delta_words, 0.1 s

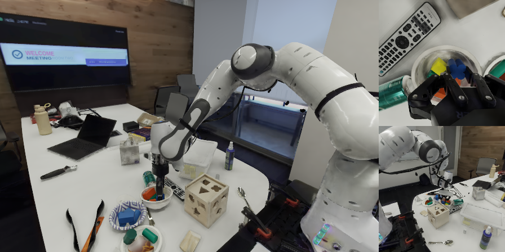R -114 598 680, 0 99 -14, 5 -14 -99, 36. Camera 669, 1 35 94, 100 -3 0

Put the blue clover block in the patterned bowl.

R left 7 up 57 near 13 tipaway 2 cw 11 tipleft 1 close 36
